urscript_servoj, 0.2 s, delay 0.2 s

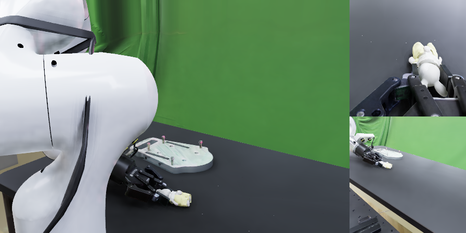R joints 59 42 -8 -123 -53 112 -18, 392 172 17, 36 -83 -42, -91 -40 1, 35. Camera -213 -379 488, 72 62 -30, 65 -76 0
servoj([1.0298, 0.7347, -0.1447, -2.1404, -0.9214, 1.9541, -0.3193])
rq_move(154)

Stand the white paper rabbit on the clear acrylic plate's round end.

servoj([1.0216, 0.6859, -0.1428, -2.1709, -0.9262, 1.9617, -0.3465])
rq_move(255)
